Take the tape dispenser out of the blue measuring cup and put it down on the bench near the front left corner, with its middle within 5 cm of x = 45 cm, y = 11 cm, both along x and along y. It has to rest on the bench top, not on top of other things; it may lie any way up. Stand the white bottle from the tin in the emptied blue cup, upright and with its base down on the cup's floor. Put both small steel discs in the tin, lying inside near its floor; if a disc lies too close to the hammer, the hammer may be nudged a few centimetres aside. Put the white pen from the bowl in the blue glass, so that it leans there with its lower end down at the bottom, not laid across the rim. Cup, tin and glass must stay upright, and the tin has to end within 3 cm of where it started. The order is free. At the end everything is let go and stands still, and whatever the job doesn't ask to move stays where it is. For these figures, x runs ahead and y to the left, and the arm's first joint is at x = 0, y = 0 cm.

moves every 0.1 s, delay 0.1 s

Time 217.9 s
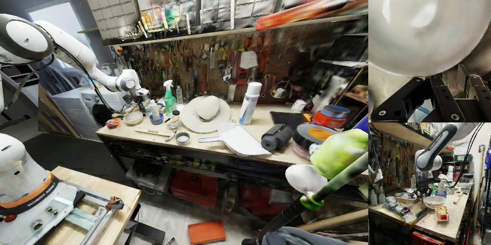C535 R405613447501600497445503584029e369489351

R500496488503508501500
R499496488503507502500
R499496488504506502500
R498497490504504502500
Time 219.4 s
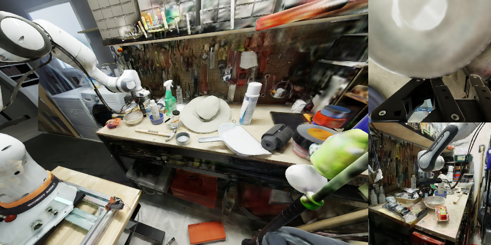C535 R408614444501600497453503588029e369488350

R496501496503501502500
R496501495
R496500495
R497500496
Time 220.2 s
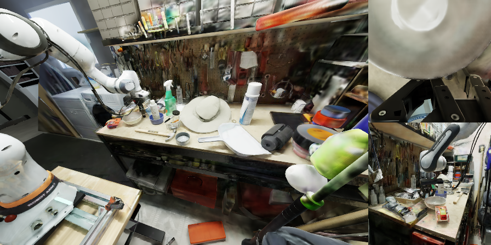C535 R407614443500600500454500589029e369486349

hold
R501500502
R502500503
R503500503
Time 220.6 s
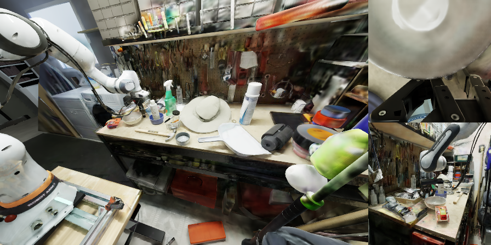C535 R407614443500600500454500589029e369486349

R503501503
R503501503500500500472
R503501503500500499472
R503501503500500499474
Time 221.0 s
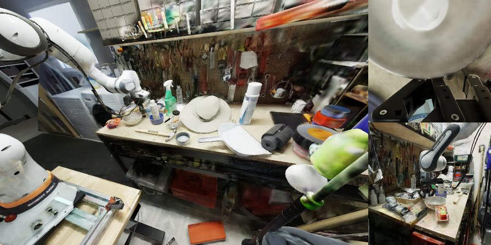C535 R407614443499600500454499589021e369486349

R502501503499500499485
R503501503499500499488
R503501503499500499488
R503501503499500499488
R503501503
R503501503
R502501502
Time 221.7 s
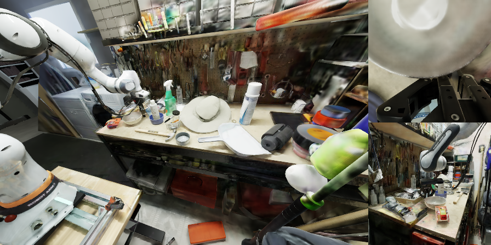C535 R407614443499600501454499589013e369486349

R502501501
R500486500
R499470499
R498452500
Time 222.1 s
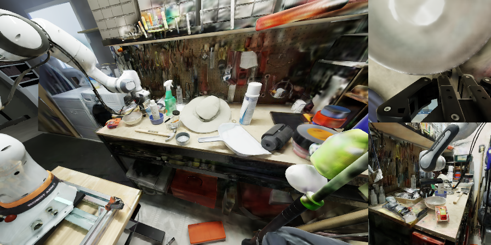C535 R407614444500600500453500588013e369486349

R496437500
R495445498
R495461495
R495479493
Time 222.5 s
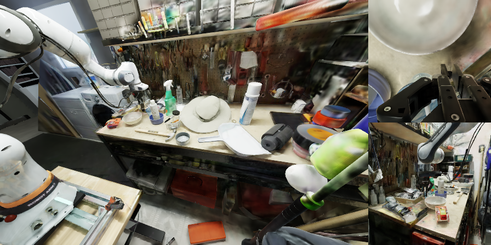C535 R407601446500600500452500588013e368484346

R496491492
R496495492
R496495492
R496495493
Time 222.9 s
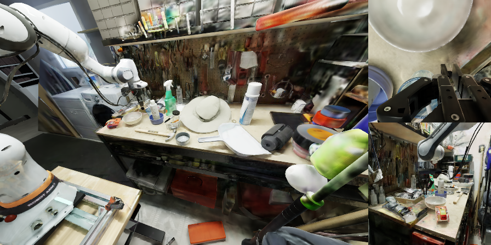C535 R407599446500600499453500588013e368483344

R497495493
R498494494
R499495496
R499497498
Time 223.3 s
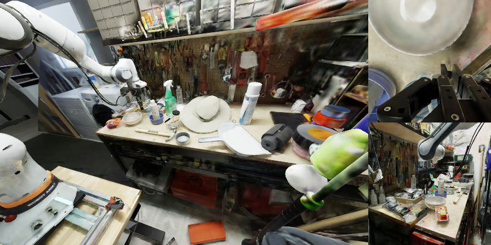C535 R407598445500600499454501589013e367482343

hold
hold
R501502502
R501502502
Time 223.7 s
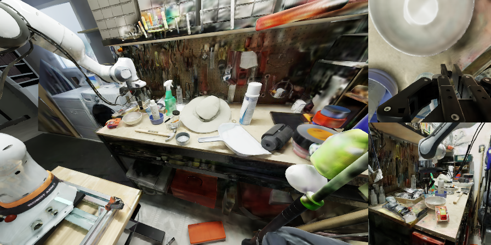C535 R406597444500600499454501589013e367481342

R501502503
R501502503
R501502503
R501502503
R501502503
R509499491501499500490
R516497479501498500490
R523495466501497500490
R527493457501495501490
R526490454502494501490
R525488453502494501490
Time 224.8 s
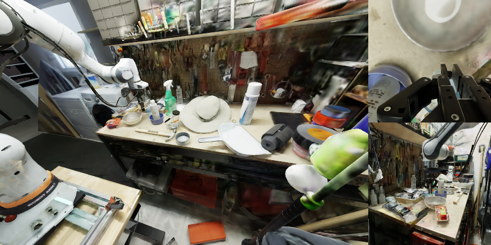C535 R413597436500600498453502588013e368479339

R523488453502494501490
R521489454502493501490
R521490454503493500490
R522491454503493500490
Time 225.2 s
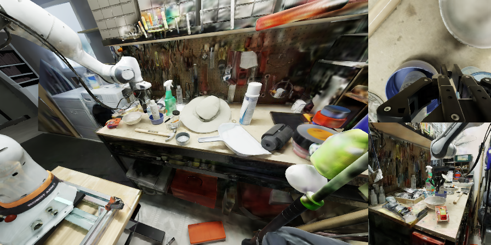C535 R421595424500600498451502587013e369475332

R522491455503494500490
R524492456502494501490
R526492457502493500490
R526493459503493500490
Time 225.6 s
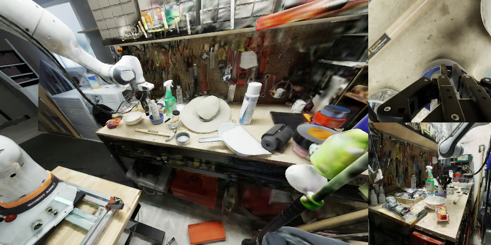C535 R428594413500600498448502585013e370473326

R528494461503493500490
R529496461503493500490
R530496463503494500490
R532498465502494500490
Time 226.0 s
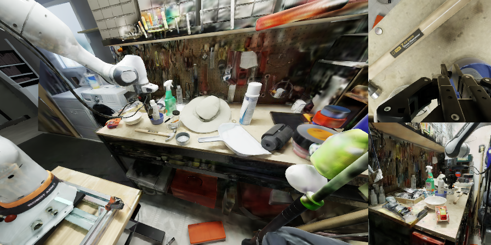C535 R437594402500600498445502583013e371471321

R534499466502494500490
R534499469503493500490
R536501471503493500490
R537503473503494500490
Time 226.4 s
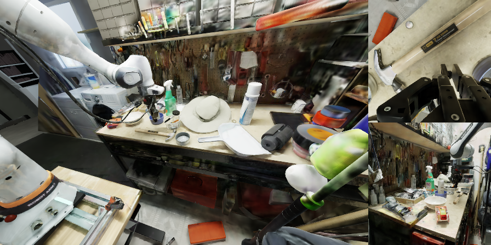C535 R448594390500600498441502581013e373471319

R537506476503494500490
R540509479503494501490
R543511481503494501490
R546511484502495501490
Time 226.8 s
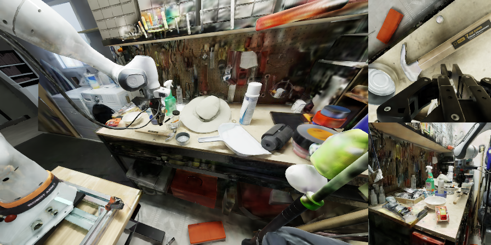C535 R457595381500600498438502579013e375471318

R549511485502495500490
R550512486502495500490
R550512487502494500490
R550513487502494500490
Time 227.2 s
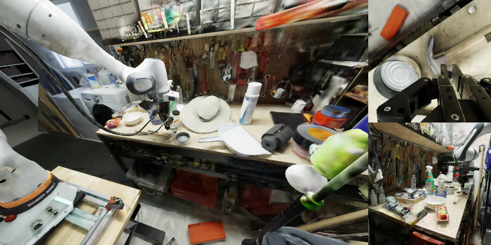C535 R470598374500600498435501576013e380474321

R551514486502494500490
R548514487502495500490
R537511492502496500490
R531514496502496501490
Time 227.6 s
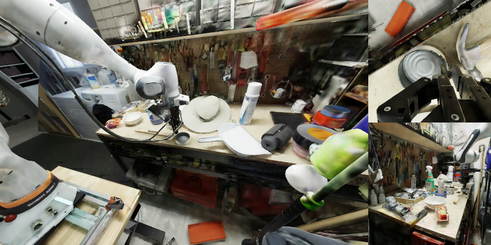C535 R480601368500600498433502574013e386478325

R525515499503496501490
R522516500503496501490
R520515500503496501490
R516514503503497500490
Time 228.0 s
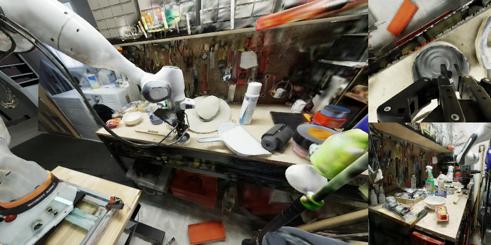C535 R487606365500600498432502573013e391481328

R513513505503497500490
R510512507503498500490
R508511507503498500490
R508511507504498500490
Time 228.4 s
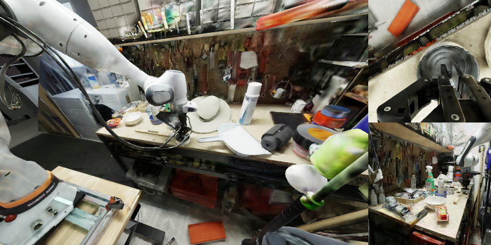C535 R488610364499600497431502572013e393483329

R509511506504498499490
R509509506504498499490
R508506505503498500490
R507503505503498500490
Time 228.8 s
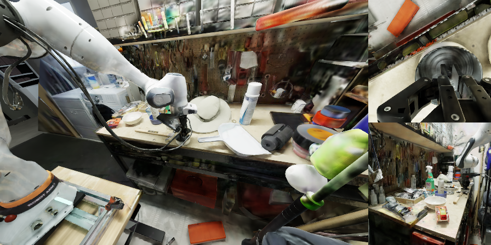C535 R489612364500600497431502572013e394485330

R507501506504498500490
R507501506504498500490
R507501505504498500490
R507501504503499500490
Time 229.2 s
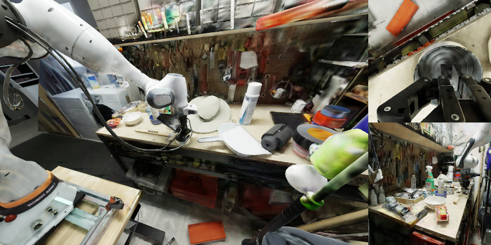C535 R489612365499600498430501572013e394485330

R505501502
R503501502
R501501502
hold
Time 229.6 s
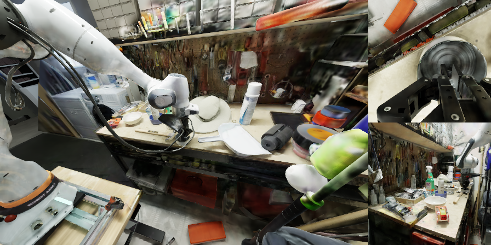C535 R491613366499600500430499571013e395485330

hold
hold
hold
hold
R499499499500500500514
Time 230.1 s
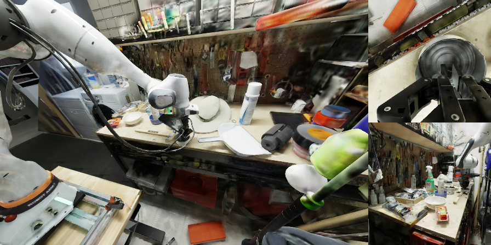C535 R491613366499600500430499571013e396486330

R499499499500500500514
R499499499500500500514
R499499499500500500505
hold
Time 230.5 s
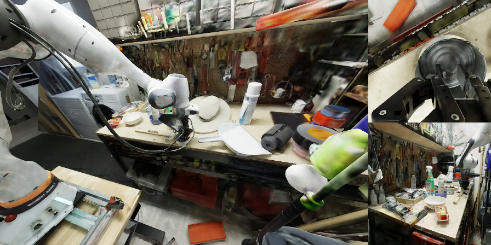C535 R491613366499600500430499571027e396486330

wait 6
R499486499
R499472499
R489465500
R477461500
R460469500
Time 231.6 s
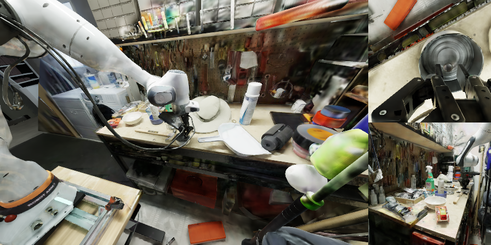C535 R492608367501600502430499571027e394484329

R447479499
R442488497497501502500
R440494497497502501500
R441497497
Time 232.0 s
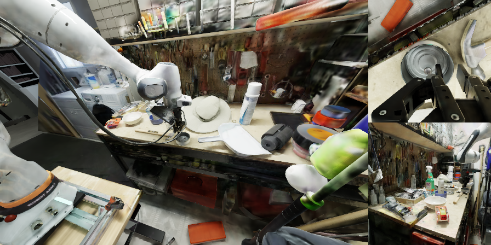C535 R481602368499600502429498570027e387478324

R446498497
R446500497
R447501498
R450502499
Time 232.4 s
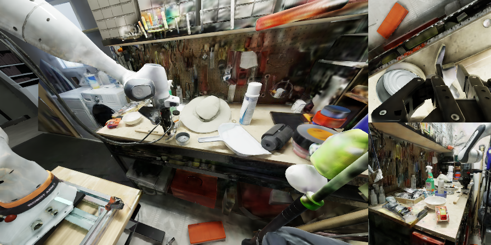C535 R468602369499600500429499570027e381473320

R461500499
R467500499500501499505
R472500499500501498505
R475500499
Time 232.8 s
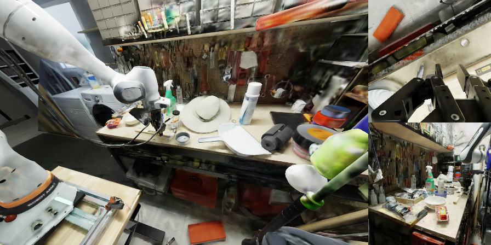C535 R456604369498600500429498570030e375470315

R477500500
R480499500
R483499500
R485499500
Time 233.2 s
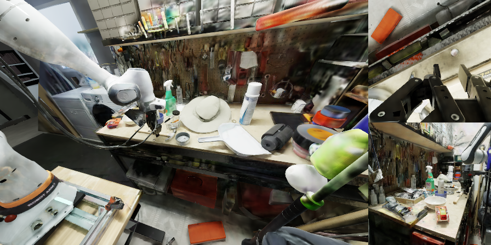C535 R450605369499600501429499570032e373469313

R486499500
R486499500
R487498500
R490497500
